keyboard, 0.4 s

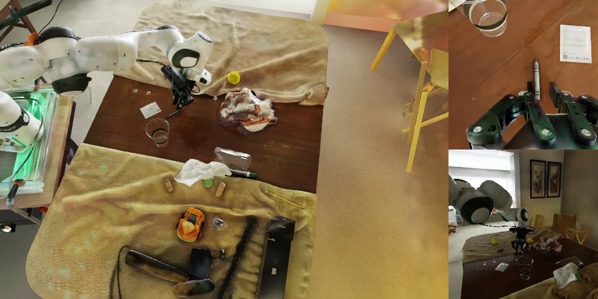R -208 1199 837, -40 87 -29, -59 0 81, 30. Camera 1252, 0 89 46, 100 0 0

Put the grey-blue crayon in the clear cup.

> f20 s1
